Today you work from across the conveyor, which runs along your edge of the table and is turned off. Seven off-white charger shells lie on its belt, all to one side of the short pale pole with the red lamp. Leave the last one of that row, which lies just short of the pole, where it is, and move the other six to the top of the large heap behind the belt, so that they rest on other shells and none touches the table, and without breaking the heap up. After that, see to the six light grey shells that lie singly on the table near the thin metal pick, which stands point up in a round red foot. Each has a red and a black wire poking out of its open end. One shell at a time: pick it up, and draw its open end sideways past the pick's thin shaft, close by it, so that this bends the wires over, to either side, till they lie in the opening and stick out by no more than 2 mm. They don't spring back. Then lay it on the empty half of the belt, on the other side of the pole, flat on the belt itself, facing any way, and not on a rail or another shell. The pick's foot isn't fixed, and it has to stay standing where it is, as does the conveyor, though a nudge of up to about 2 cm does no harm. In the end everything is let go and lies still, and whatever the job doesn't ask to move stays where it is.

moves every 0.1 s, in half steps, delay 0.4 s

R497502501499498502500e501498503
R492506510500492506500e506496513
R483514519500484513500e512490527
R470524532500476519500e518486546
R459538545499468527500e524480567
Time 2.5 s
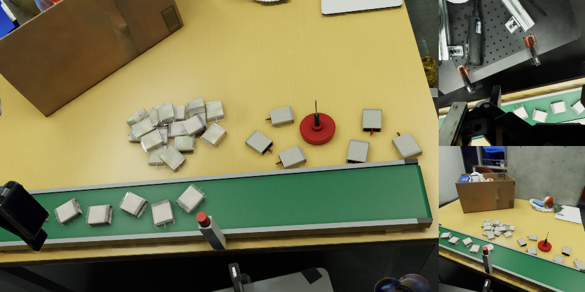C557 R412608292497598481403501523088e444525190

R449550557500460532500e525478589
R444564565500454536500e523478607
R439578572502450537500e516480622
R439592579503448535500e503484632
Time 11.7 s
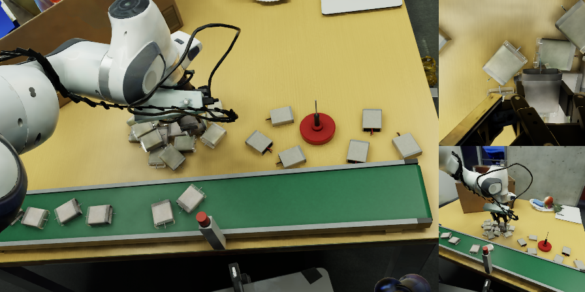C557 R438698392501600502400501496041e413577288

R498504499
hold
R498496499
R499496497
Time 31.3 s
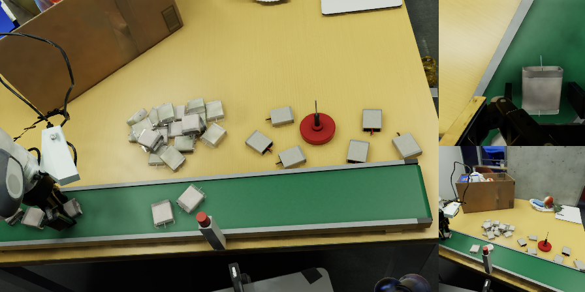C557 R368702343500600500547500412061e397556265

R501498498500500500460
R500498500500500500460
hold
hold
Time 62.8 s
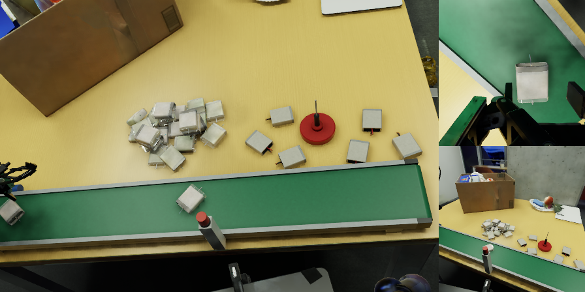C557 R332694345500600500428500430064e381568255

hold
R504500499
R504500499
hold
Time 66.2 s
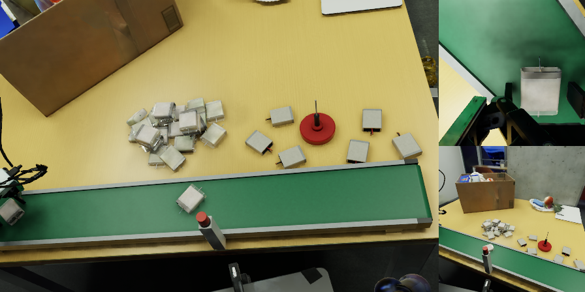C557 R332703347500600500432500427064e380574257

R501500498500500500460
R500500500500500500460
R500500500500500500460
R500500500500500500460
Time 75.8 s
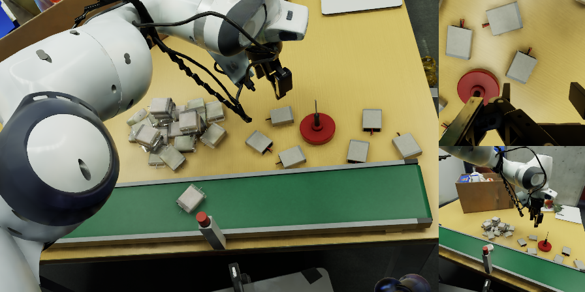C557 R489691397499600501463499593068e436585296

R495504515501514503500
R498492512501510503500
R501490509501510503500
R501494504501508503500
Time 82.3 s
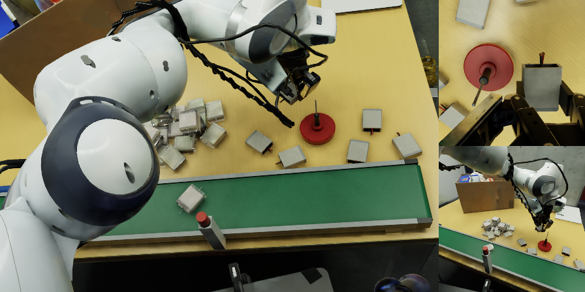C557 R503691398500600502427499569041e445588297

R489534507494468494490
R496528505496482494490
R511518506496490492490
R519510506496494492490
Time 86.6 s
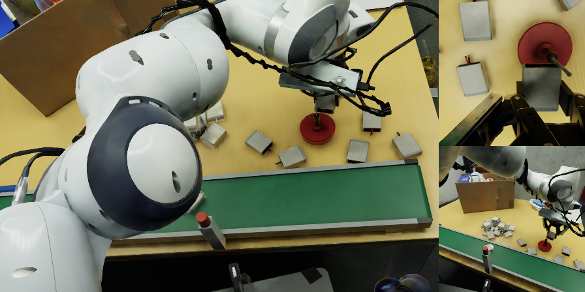C557 R514695391501600499406501534041e452587297

hold
hold
R514502496
R526502492
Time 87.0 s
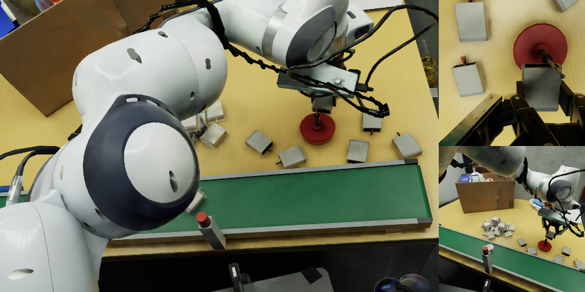C557 R513695391500600500406500534041e452586297

R541500486
R552500484
R577500471
R595498463
R585494436
R567490415500496500490
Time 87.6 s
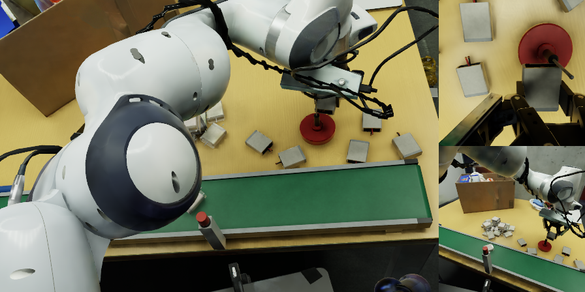C557 R517695390500600500406500534041e453586297

R505484394500490500490
R447478378500486500490
R381476383499482502490
R340476393497480501490
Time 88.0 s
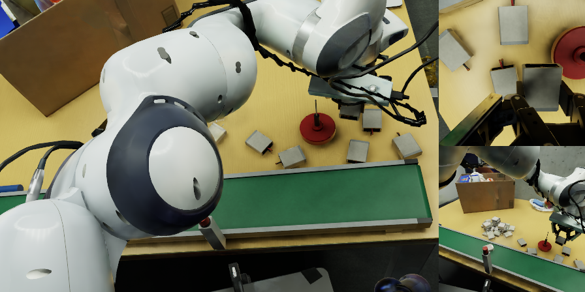C557 R530695382500600500406500534041e456584296

R319478404498478499490
R320478413500478500490
R329478418503478499490
R338478424502480501490
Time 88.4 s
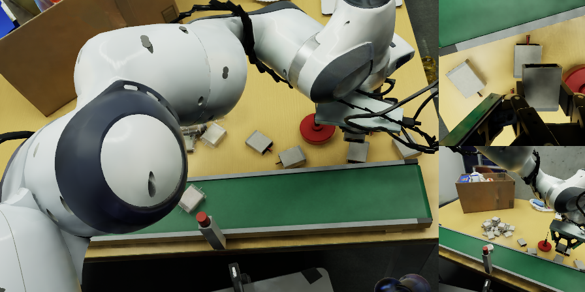C557 R520695368500600500403500525041e447572292

R347476429502482501490
R351478436504484501490
R377494452504490499490
R402510464506496500490
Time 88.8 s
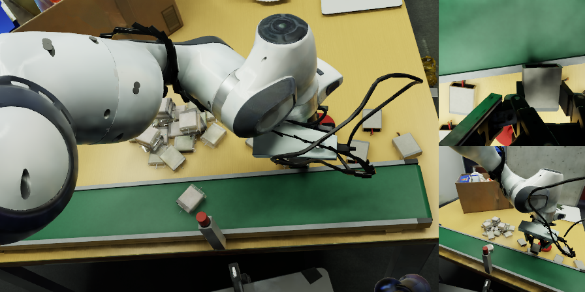C557 R491695357500600498401500513041e431559285

R448522484
R485530499504504499490
R511518512504506499490
R524506523504504499490
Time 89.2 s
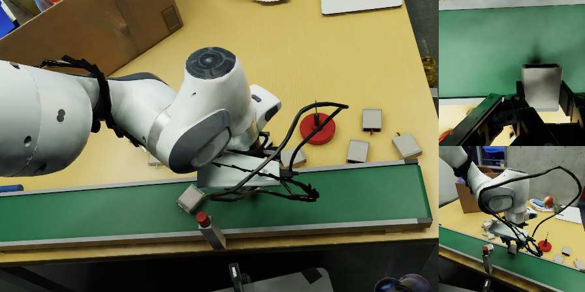C557 R467696346500600498400500504041e421552277

R526500528504504499490
R526498530
R521496531
R519496532
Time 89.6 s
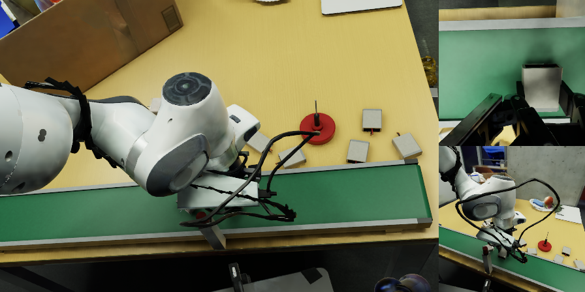C557 R462700343499600498400499504041e419551275

R517498529
R513500523
R507504515
R502506505
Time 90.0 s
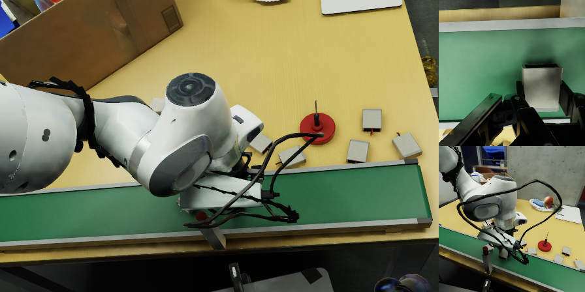C557 R464700343499600499400499505041e420551276

R497504501
R497502497
R497500497
R497498497
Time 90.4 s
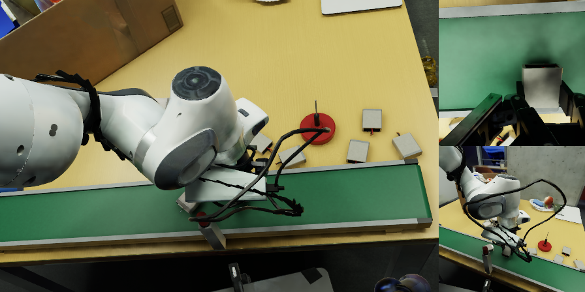C557 R466699347500600500400500506041e421552277

R497496497
R497496497
R497496497
R497496497
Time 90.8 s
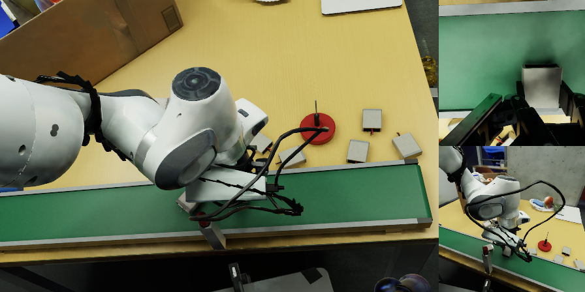C557 R466700347500600500400500506041e420553278

R497496497
R497496497
R497506497
R499516497
R499516497500500500514
R501516498500500500513
R504514499501498498513
R506510500501498498508
R508510501
R508510501
R508508503
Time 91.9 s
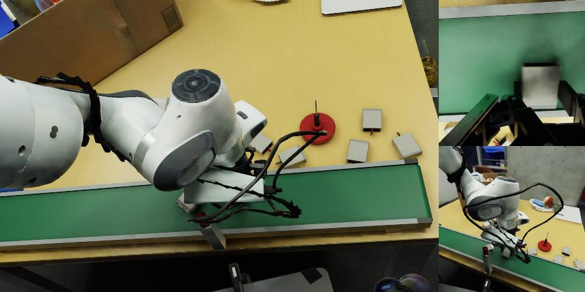C557 R464701346499600500400499506054e420553278

R508506503
R505504504
R502502505
R501500504
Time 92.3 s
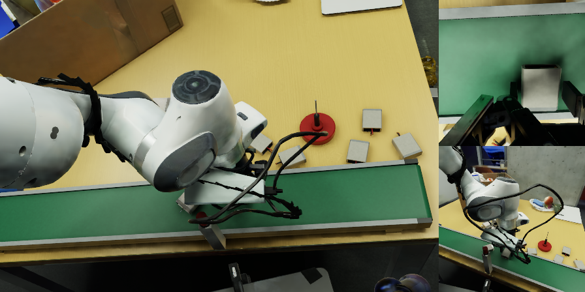C557 R465702346499600500400499506054e420554278

R501498504
hold
R501478503
R504456501
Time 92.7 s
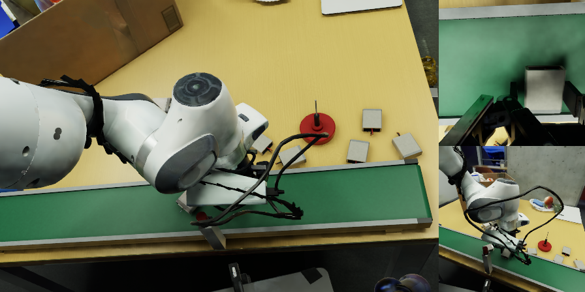C557 R465702346500600500400500505054e420554278

R527438520499520497500
R547424535497538497500
R568436555495576496500
R585454567493606496500
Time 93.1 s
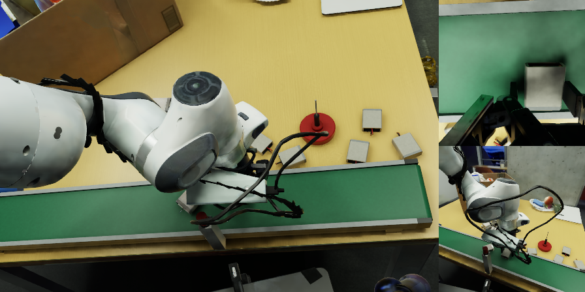C557 R466702347500600501400500505054e421554278

R597478573490626492500
R604500578485636489500
R601520575483626488500
R596532573482614490500
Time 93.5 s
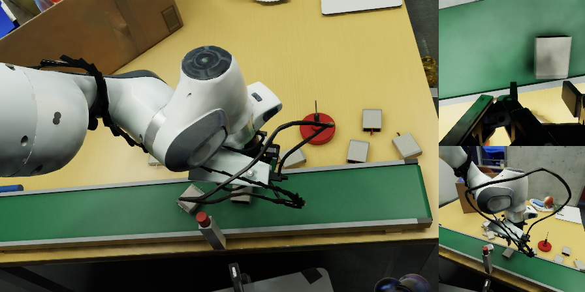C557 R475692355501600502406500534054e421555280

R567548552484586490500
R541556533486564493500
R515542518489540494500
R499524510492524497500
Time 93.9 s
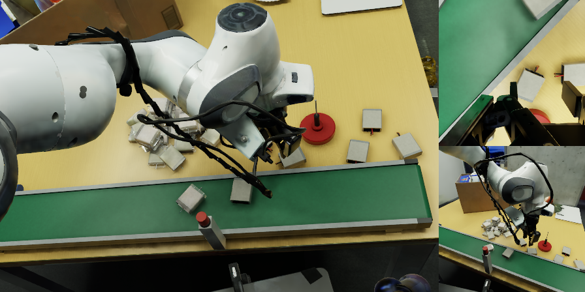C557 R489692366502600497445504583054e424565287

R490506505494514498500
R489494502496510501500
R490488499496508501500
R491488497496508501500
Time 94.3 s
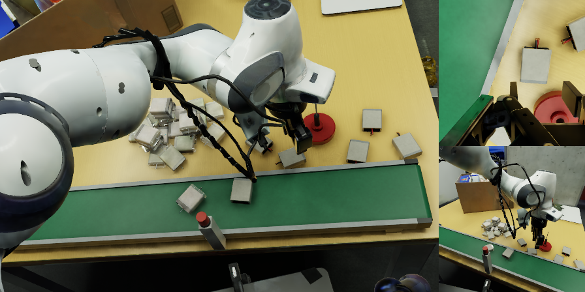C557 R496699370504600492466509594054e427576292

R495490496496506501500
R498492495
R499496496
R499498496
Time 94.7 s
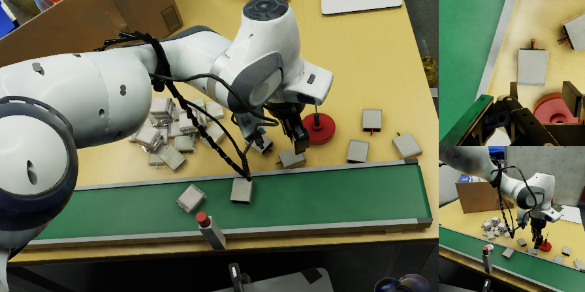C557 R495700371503600492469509595054e427578293

R499500496
R501500496
R501500496
R503500497
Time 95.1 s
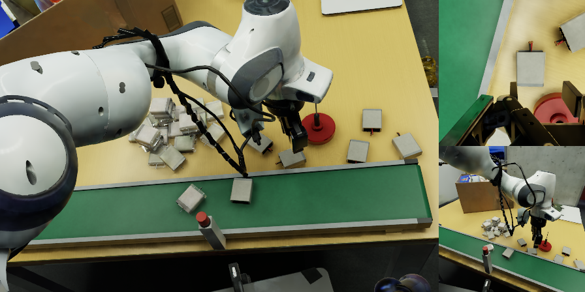C557 R494699371502600491471509595054e427578293

R503502497
R501502496
hold
hold
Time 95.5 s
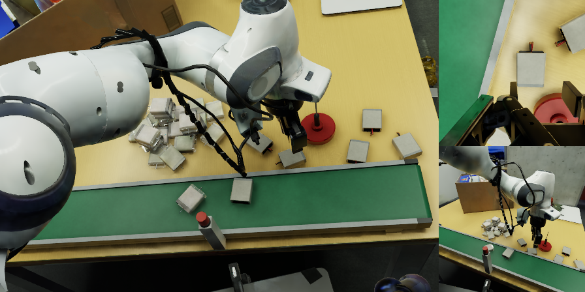C557 R494698371503599490470510595054e427578293

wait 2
R499518496
R498536493
R498554489
R495568490
R495566496
R497558503
R499544508506500502500
R500532513508500503500
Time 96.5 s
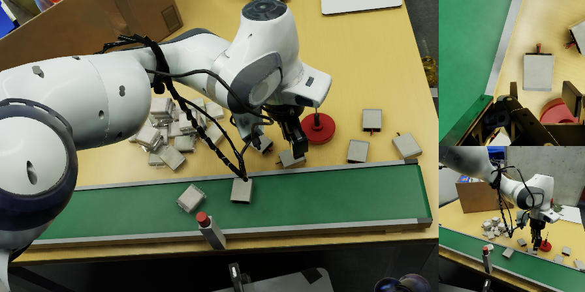C557 R494703368504599487470513595054e426580293

R500526513507500504500
R500526513507500504500
R502522513507500504500
R501516517507500504500
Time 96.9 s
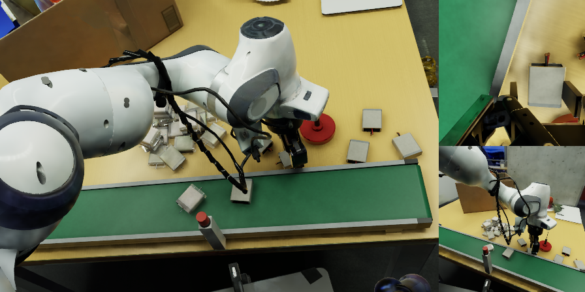C557 R494709366505599487470514594054e426584294

R501512517507500504500
R501512517507500504500
R501510515507498504500
R500506513
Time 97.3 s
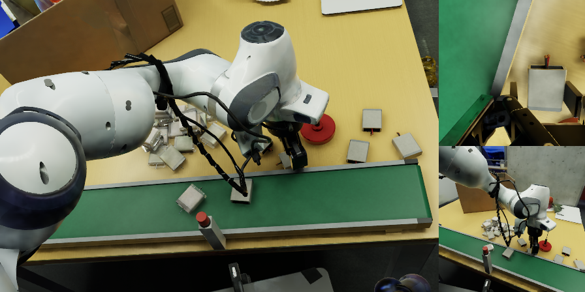C557 R494711366505599487471514595054e426585294

R499502508
R498500506
hold
hold
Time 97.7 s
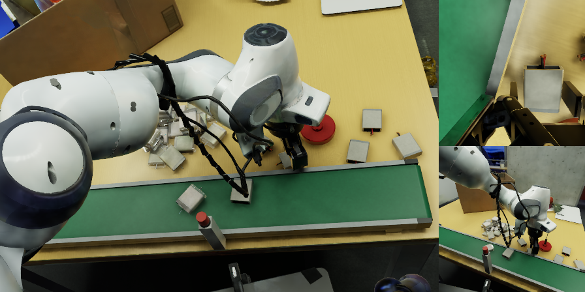C557 R494712367503599489471511595054e427585295

hold
hold
hold
hold
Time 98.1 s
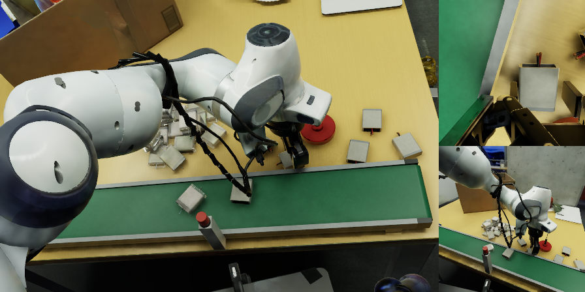C557 R494712368503599490470510595054e428585295

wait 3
R501498496498502499460
R501498496498502499460
R501498496498502499460
R501498496498502499460
R501498496498502499460
R501498496498502499460
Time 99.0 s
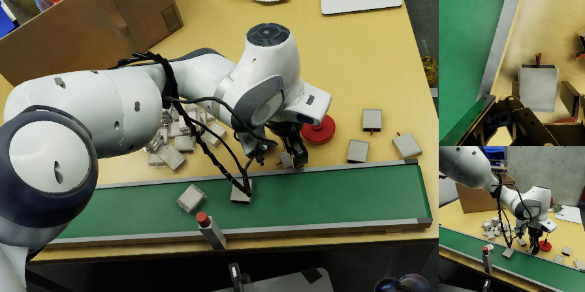C557 R494712368503599490470510595042e428585295

R501498496
R499498496
R499498496
R499498496
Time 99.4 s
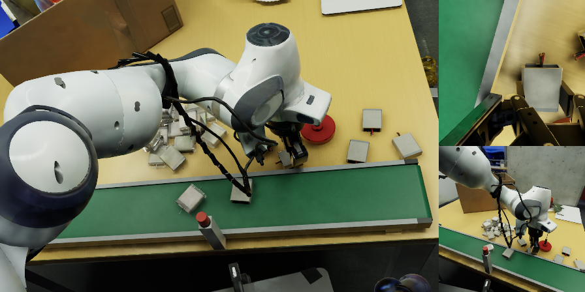C557 R494712368503599490470510595041e428585295

R499500496
R501500498
R501472498
R500446500
R502396505501488498490
R501354511502476501490
R511334531501450504490
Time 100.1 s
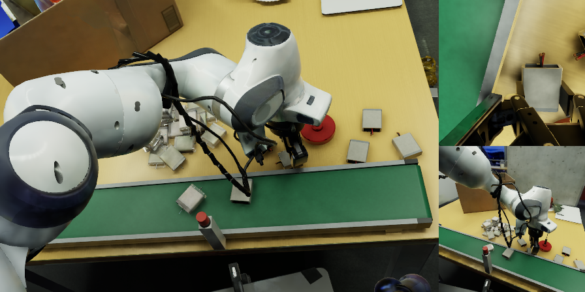C557 R494712368503599490471511595041e428584295

R519332549501428509490
R544378581501408509490
R566424609501396509490
R579468628499398508490
